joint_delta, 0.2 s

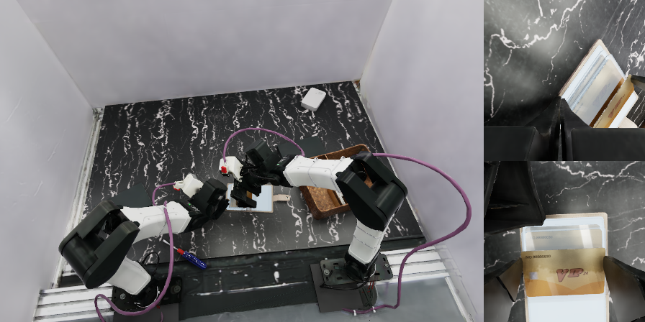R joints 41 101 57 -8 -27 -30, 274 8 47, 12 69 -71, 98 -17 0, 85. L joints -48 89 34 1 -21 -84, 256 66 18, 63 -18 -75, 49 -66 57, 0. Camera -143 26 891, 54 -4 -84, -10 -99 -2

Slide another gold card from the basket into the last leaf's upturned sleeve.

R496507492508499495496 L501502490488498503500
